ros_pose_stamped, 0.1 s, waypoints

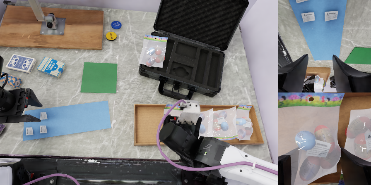R 173 -191 30, 71 -5 -70, -6 -100 1, 69. L 200 275 106, -1 -11 -99, 100 7 -2, 46. Camera 13 4 707, 41 -9 -91, 0 -100 9
right_pose: {position: {x: 0.1734, y: -0.1909, z: 0.0301}, orientation: {x: 0.922, y: -0.027, z: 0.386, w: 0.017}}
right_gripper: {position: 0.0687}
left_pose: {position: {x: 0.1996, y: 0.2754, z: 0.1060}, orientation: {x: 0.682, y: 0.729, z: -0.044, w: 0.036}}
left_gripper: {position: 0.0461}

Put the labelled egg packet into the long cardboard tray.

right_pose: {position: {x: 0.1790, y: -0.1938, z: 0.0303}, orientation: {x: 0.913, y: -0.029, z: 0.405, w: 0.032}}
right_gripper: {position: 0.0618}
left_pose: {position: {x: 0.1976, y: 0.2860, z: 0.1034}, orientation: {x: 0.685, y: 0.727, z: -0.030, w: 0.023}}
left_gripper: {position: 0.0469}
